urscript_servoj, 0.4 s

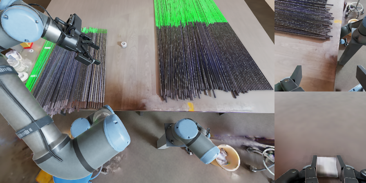R joints -137 -240 -24 -46 47 -220, -92 -668 15, -82 -11 -56, -13 99 1, 34. L joints -55 -59 -86 -145 54 121, 265 144 1342, 11 -63 -77, -98 -17 0, 87. Camera -155 -43 1789, 46 2 -89, 1 -100 -2
servoj([-2.3980, -4.1845, -0.4202, -0.8104, 0.8241, -3.8361]) # right
rq_move(157) # right
servoj([-0.9556, -1.0273, -1.4940, -2.5315, 0.9498, 2.1086]) # left
rq_move(1) # left

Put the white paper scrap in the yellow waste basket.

servoj([-2.4537, -4.0483, -0.7846, -0.3108, 0.8081, -4.1931]) # right
rq_move(188) # right
